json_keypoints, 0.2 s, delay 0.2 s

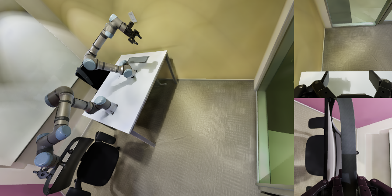R 157 -891 321, -63 -24 -74, -75 -6 66, 27. L 373 344 425, 49 2 -87, 1 -100 -1, 88. Camera 1159 -544 970, -56 37 -74, 82 38 -42
{"right": {"points": [232.4, -861.8, 409.3, 174.0, -889.1, 305.4, 139.1, -892.0, 336.2]}, "left": {"points": [313.6, 342.4, 529.8, 373.3, 290.5, 424.8, 372.4, 398.0, 426.2]}}

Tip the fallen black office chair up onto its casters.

{"right": {"points": [200.1, -865.9, 422.0, 135.5, -894.4, 324.4, 119.8, -895.6, 337.3]}, "left": {"points": [313.6, 342.4, 529.8, 373.3, 290.5, 424.8, 372.4, 398.1, 426.2]}}
